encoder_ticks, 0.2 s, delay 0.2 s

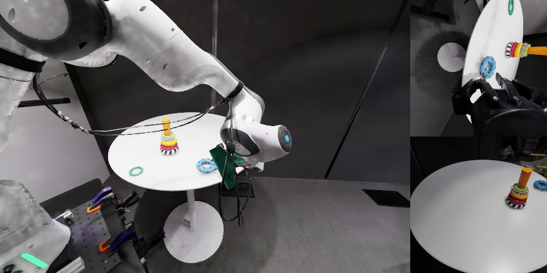R joints -17 41 -14 -97 52 103 -52, 581 -142 67, 6 72 -69, 7 69 72, 38. Camera 190 -487 494, 60 63 -49, 72 -69 -1
1849,2514,1890,946,2642,3220,1461,38

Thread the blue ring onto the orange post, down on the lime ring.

1864,2533,1903,922,2663,3277,1442,38
